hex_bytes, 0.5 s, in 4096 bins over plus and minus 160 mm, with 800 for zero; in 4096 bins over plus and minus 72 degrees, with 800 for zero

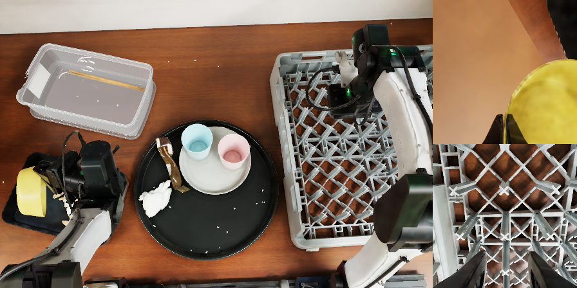R 282 741 363, -1 99 12, 100 1 5, 33. L -385 747 228, -94 19 27, 3 86 -51, 4. Camera 902, 0 93 36, 100 0 0

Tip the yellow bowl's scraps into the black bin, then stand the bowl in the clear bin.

800800800800800800AA685B70F8617A58F4718FFF
